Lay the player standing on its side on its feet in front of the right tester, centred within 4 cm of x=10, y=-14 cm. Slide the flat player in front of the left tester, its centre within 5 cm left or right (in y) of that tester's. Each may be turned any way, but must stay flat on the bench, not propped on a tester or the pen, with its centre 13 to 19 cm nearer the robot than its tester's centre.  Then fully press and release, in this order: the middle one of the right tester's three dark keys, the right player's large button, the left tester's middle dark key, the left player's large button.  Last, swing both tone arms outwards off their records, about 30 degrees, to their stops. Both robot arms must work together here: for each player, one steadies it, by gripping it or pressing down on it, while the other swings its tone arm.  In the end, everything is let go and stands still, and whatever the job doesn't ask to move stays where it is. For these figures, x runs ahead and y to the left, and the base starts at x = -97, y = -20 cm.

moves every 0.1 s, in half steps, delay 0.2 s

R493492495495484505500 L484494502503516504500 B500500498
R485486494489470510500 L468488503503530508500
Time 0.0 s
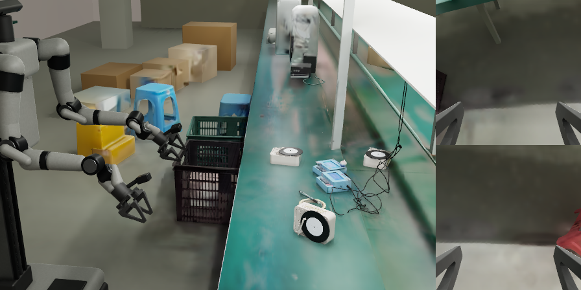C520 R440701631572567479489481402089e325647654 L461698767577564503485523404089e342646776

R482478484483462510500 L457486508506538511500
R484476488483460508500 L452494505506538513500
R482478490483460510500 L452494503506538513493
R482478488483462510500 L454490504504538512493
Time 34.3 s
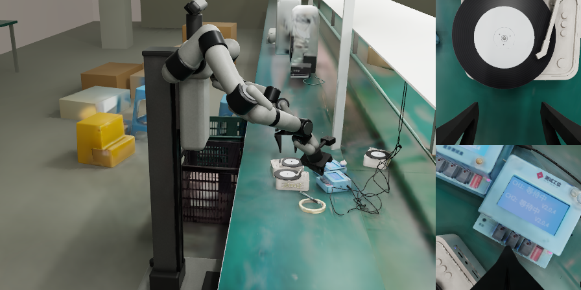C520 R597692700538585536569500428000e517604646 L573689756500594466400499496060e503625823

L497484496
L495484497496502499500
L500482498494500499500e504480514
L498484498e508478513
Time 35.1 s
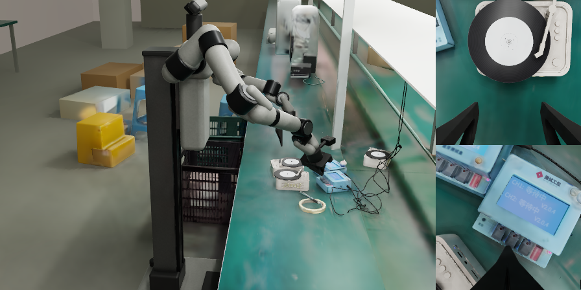C520 R597692700538585536569499428000e517604646 L573684756501593462400499496060e503621826

L499496496
L499498496
hold
hold
hold
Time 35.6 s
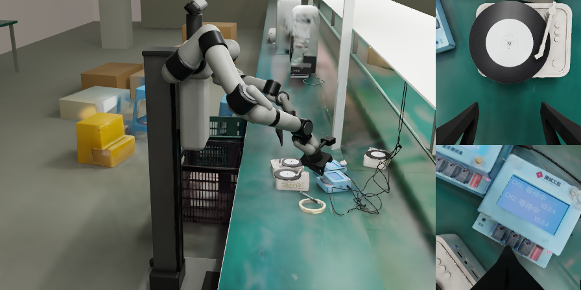C520 R597692700538585536569499428000e517604647 L573684755501592462400500496060e503621826

hold
R505508503
R509516505
R507516509
R503514510
R497518508
R499518506
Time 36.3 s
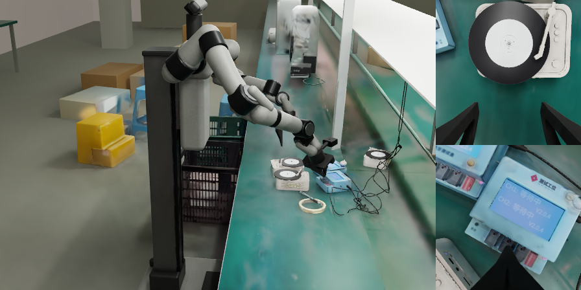C520 R599694700539585535569498428000e518605648 L573684755501592462400500496060e503621826

R497516507
R497514507
R497512505
R496512503
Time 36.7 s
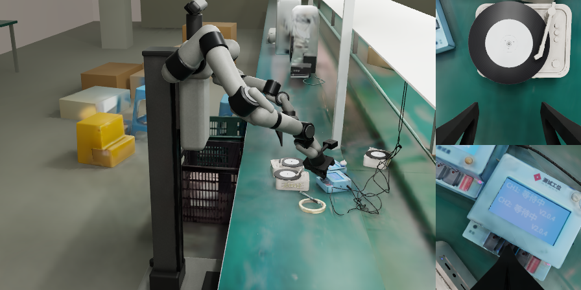C520 R600696700539585535569498428000e519606649 L573684755501592462400500496060e503621826

R495510505
R495508505
R495508505
R497506505
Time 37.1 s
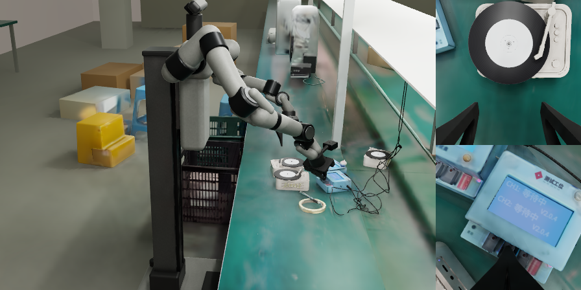C520 R600697700539585535569498428000e519607650 L573684755501592462400500496060e503621826

R495506505
R495506505
R494506503
R494506503
R496504503
R496502503
R496502503
R498502502
R492478499
R484452498
R462446491502496500500
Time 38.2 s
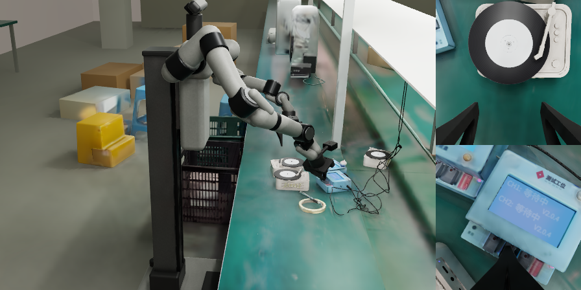C520 R599697701539585536569500428000e518606648 L573684755501592462400500496060e503621826

R454456478497494496500
R456476474
R461486483500496498500
R468484488501496496500
